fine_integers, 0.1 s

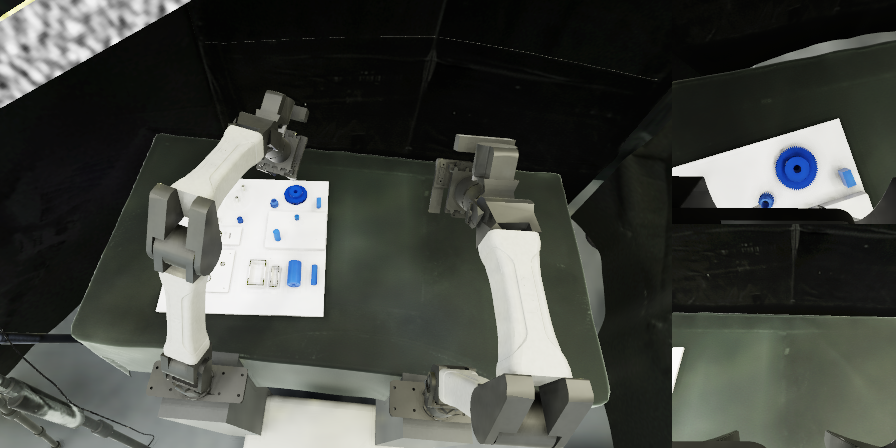R 343 -245 241, 76 1 -65, 0 -100 -1, 73. L 468 127 123, 49 -12 -87, -24 -97 0, 47. Camera -118 -25 899, 51 2 -86, 7 -100 3
34331,-24527,24126,-28455,117,-13039,7337,46840,12725,12303,29581,-3538,7928,4679

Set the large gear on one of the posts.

34330,-24527,24124,-28456,117,-13038,7337,46930,11454,7894,29800,-4117,6635,4834
